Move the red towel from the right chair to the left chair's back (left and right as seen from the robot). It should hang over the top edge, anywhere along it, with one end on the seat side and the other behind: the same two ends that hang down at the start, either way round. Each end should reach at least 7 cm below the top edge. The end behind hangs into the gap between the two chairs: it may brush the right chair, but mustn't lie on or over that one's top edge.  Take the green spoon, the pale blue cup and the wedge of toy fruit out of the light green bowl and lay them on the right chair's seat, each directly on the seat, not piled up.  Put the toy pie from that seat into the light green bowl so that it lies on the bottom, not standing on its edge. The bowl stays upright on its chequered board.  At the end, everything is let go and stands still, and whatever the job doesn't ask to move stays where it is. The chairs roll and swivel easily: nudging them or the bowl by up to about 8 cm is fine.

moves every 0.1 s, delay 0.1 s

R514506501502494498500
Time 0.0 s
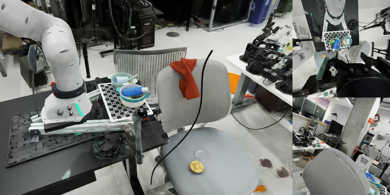C539 R485580456484598515471481594089e384511409

R528513502504488496500
R551524504508478493500
R568534505510470492500
R579540505511465491500
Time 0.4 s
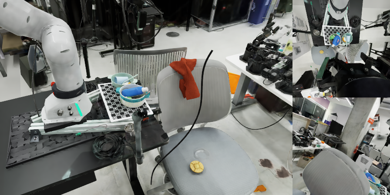C539 R494583457488598519458478588089e389509409

R585542506511463491500
R589541506510463490500
R591540508511462490500
R592539509511462490500
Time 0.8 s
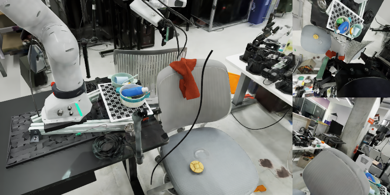C539 R520597459491596528423475559089e414501413

R594539509511462489500
R596540509511462489500
R597541508511462488500
R588546512511461487500
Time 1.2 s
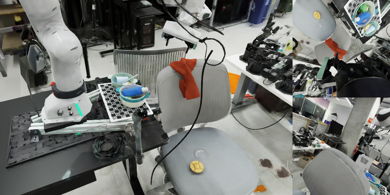C539 R541607461490592537406478528089e438500424

R578551516511460488500
R556557521511461489500
R540560525511463489500
R522553525510469491500
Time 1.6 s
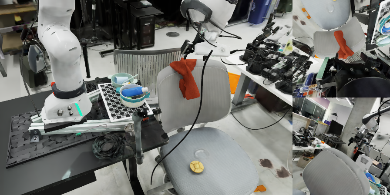C539 R561623466486590542401490488089e462508440

R511543525510474493500
R507522517508484495500
R506506510506491497500
R506495504504496498500
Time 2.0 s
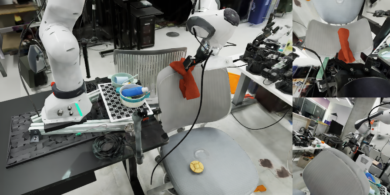C539 R563638472480588543407497464089e473517446

R505490503504498498500
R504491503504499499500
R502492503504499500500
R501494502503500500500
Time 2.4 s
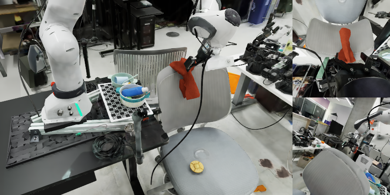C539 R565638472481588544408499462089e474517447

R500496501
R499497501
R499498502
R499498501
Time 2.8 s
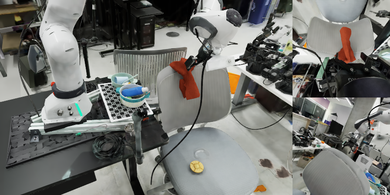C539 R565637473481587546408500462089e474517446

R499499501
hold
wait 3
R495513506
R492526513
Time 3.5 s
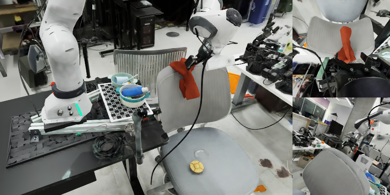C539 R565636473481587546408500462089e474517446

R489541520
R490553523
R492554520
R495550516498499498500
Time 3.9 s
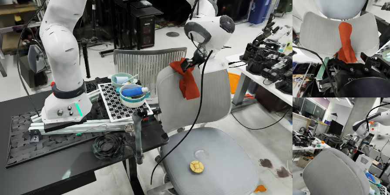C539 R560647481479585548407499462089e476520448

R498542512498499498500
R500535510498499498500
R501531510498500498500
R502530510498500498500
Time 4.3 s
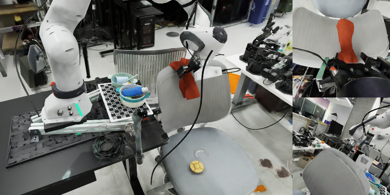C539 R558656485479585548408499462089e479523451

R503524506498500497460
R504518503497499497460
R506513500497499498460
R506509499498500498460
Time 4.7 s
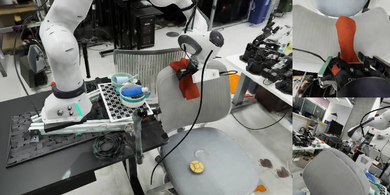C539 R557660487479585548408499462070e480525452

R506508498498500498460
R506508499498500498460
R504508500498500498460
R504508500498500499460
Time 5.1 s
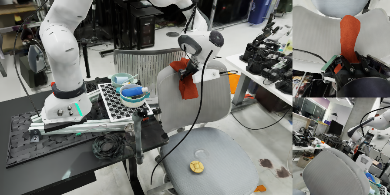C539 R558661487480586547408500462049e480525452

R504507500498500499460
R503507500
R502506499
R501506499
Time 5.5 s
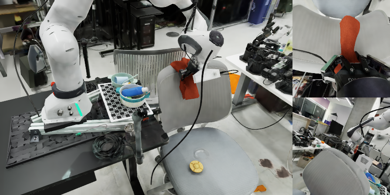C539 R559661487481586546408500461048e481526453

R500505498
R499505498
R499505498
R499504498
R499504498
R499504498
R499504498
R499504498
R499504498
R497494503
R495484509
R493472513
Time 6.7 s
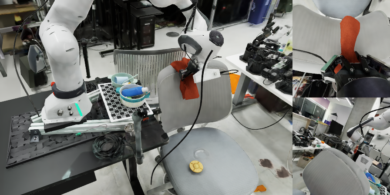C539 R559661487481587546408501461048e480526454

R491461517
R489448518
R487439517
R485428511
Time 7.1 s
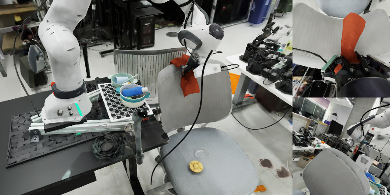C539 R560655491483587545408501462048e477523454

R483422504
R483411494501500503490
R484402489501500503490
R484395487501500503490
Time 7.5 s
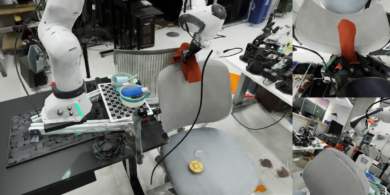C539 R561636495483587546408502462048e470516450

R484392487500499503490
R486393487
R487396486
R484403488498502503490
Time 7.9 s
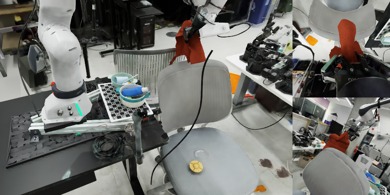C539 R560606494483586547408503461048e460507443

R481409489498503503490
R479435490498515503490
R478457491498526503490
R475476493498534503490
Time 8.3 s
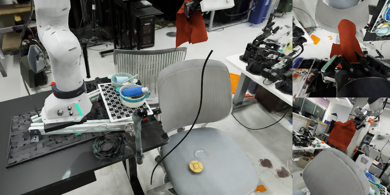C539 R558581494486586549405502469048e451503437

R471487495498538502490
R466491497498539501490
R463490497499540501490
R461490496499540501490
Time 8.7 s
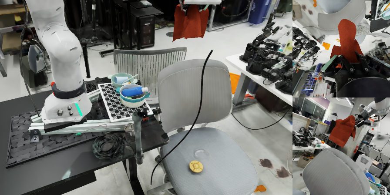C539 R556578496504586550400500507048e439499431

R462490495499540500490
R463491494499540500490
R465492493499541499490
R467493492499541499490
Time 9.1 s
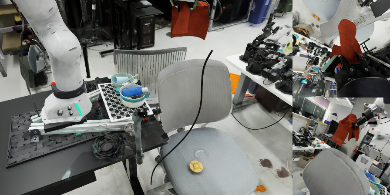C539 R548576499523587545412499547048e426498425

R469493491499541499490
R470494490498541499490
R473494489498542499490
R475494488497542498490
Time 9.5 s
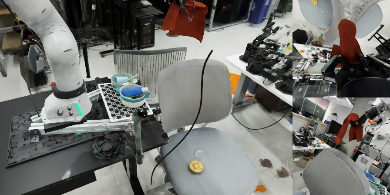C539 R540574502537587533437497578047e415498425

R476494488497543498490
R477495487497543498490
R477496485496543499490
R478495484495544499490
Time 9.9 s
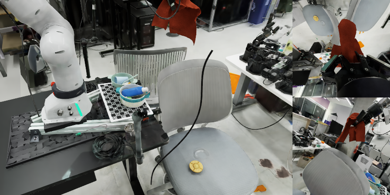C539 R532574505546587517474496596047e405500431

R480493484494544499490
R482492485494544498490
R484491486494544498490
R485491487494545498490
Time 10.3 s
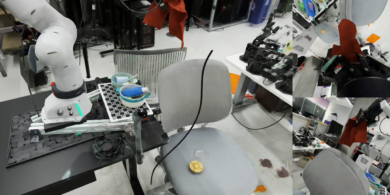C539 R524574507546588494520497598047e400503440

R485491488494545498490
R486491490495544498490
R486492491495544498490
R487493492495544499490
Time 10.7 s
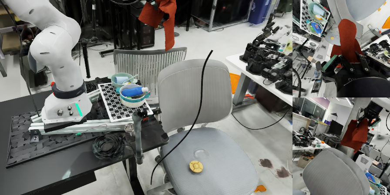C539 R518574508540588476554498584047e400504447

R487493493495544499490
R487493495495544499490
R486492495495544499490
R485492496496544500490
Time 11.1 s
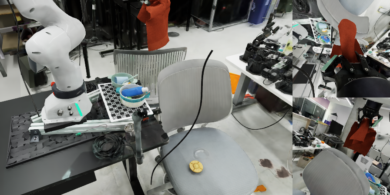C539 R512574510526588461584499554047e407504454

R484492497496544500490
R482493498497544500490
R481493499496544500490
R480494498496542500490
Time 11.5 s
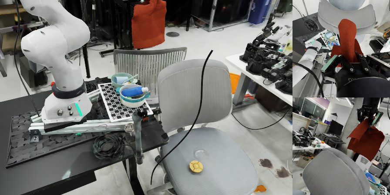C539 R507574512507589454599500515047e416505461

R481495498494541500490
R485496496493534499490
R488498495492528499490
R493499493492519499490
